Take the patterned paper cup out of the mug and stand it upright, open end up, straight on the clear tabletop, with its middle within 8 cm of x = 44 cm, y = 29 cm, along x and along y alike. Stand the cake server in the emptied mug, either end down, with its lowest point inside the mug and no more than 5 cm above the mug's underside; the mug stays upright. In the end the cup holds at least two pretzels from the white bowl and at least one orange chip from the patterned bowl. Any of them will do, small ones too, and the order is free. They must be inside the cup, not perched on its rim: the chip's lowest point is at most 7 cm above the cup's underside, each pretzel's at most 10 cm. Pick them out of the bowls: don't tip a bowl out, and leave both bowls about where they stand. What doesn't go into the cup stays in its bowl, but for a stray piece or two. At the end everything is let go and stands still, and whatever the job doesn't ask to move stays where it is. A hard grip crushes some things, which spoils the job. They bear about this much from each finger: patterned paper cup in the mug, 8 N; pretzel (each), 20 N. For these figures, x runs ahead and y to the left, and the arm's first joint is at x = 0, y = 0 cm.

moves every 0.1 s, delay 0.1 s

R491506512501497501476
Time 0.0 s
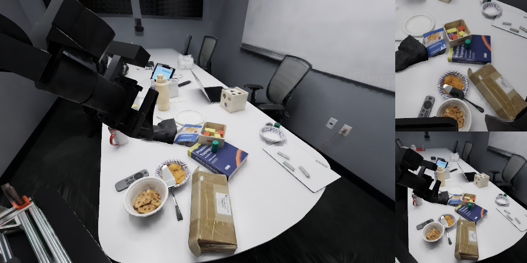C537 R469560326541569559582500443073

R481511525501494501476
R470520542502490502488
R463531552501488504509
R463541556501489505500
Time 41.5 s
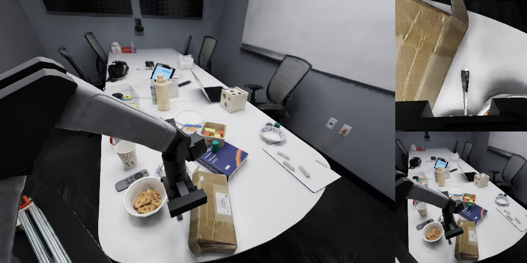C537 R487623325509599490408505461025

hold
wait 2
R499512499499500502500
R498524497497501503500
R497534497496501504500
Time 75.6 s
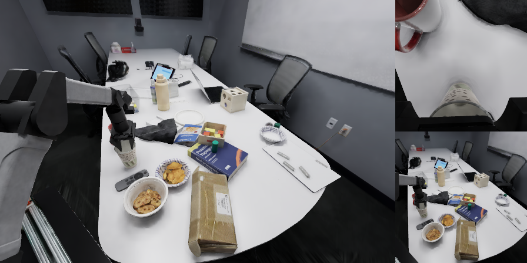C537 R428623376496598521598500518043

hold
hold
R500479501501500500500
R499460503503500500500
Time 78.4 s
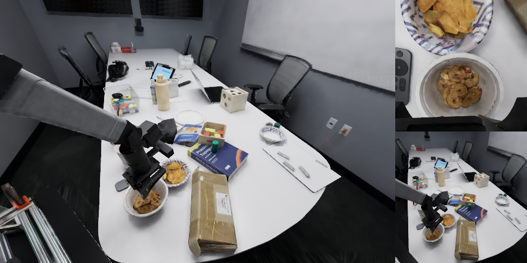C537 R457624323510599512576500435052

hold
R498504501499506502500
R497508503498512503500
R496511504497517504500
R495515505496519505500
R495516504496519506500
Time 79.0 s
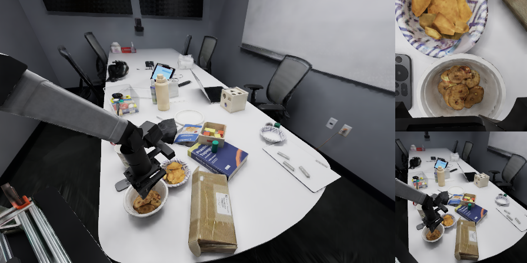C537 R456625325510599511569501427052

R494514503496518505500
R495512502496516505500
R495511502496515505500
R495512502496515505500
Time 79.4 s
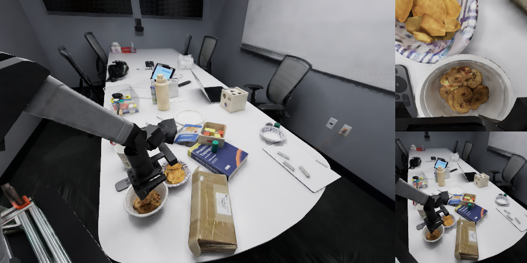C537 R455628326508599507555502417052

R495512501496515505500
R496510500496511504500
R497507499496507504500
R498506499497503503500
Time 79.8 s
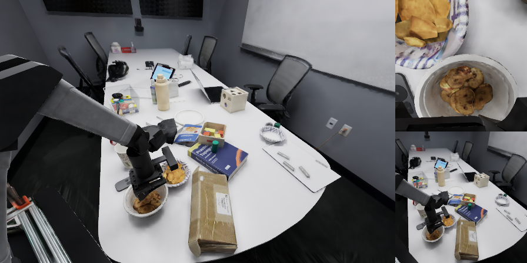C537 R454630327507600505545501411052

R498505498497502503500
R498505497497501503500
R498506497497501503500
R498505498
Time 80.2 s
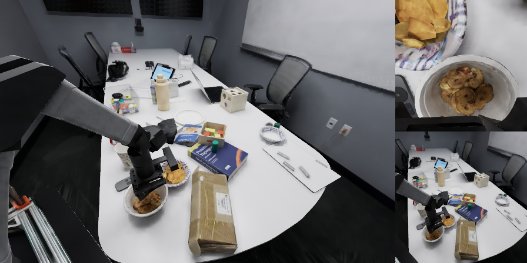C537 R454630327506600504543501410052

R498503498
hold
hold
hold
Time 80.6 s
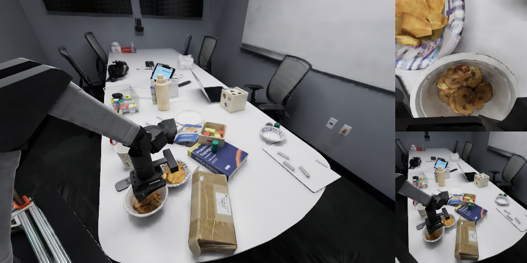C537 R453631326505600501543499410052

hold
R499508503498498497500
R498515503495496494500
R498518503494496493500
R500518503495497493500
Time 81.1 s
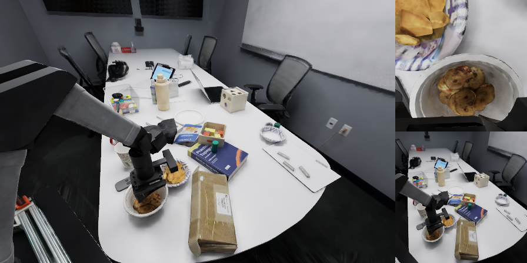C537 R452633327505600499545496411052

R505514502498499494500
R509511503500500495500
R508507504501500495500
R508507503501500496500
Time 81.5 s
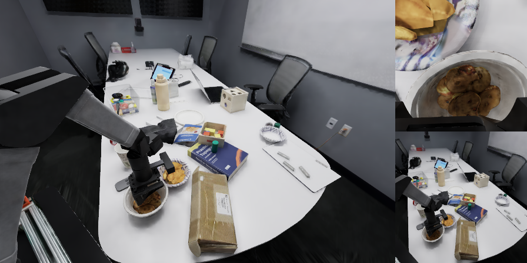C537 R451638327508600494547491412052

R509507502501501497500
R509509500501501497500
R510509500501501497500
R509506500501501497500
